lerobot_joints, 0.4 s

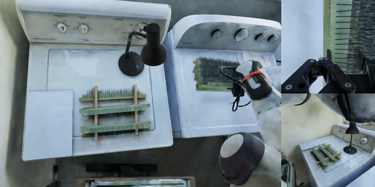R joints -35 38 -4 -92 15 139 39, 590 -441 73, 20 -1 -98, 98 5 20, 48. Camera 278 222 875, 26 -20 -95, 2 -98 21
{"j1.pos": -34.6, "j2.pos": 37.6, "j3.pos": -4.4, "j4.pos": -92.0, "j5.pos": 14.9, "j6.pos": 138.6, "j7.pos": 38.8, "grip.pos": 54}

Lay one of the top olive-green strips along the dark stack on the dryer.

{"j1.pos": -35.3, "j2.pos": 39.2, "j3.pos": -4.0, "j4.pos": -90.4, "j5.pos": 16.0, "j6.pos": 138.4, "j7.pos": 37.9, "grip.pos": 9}
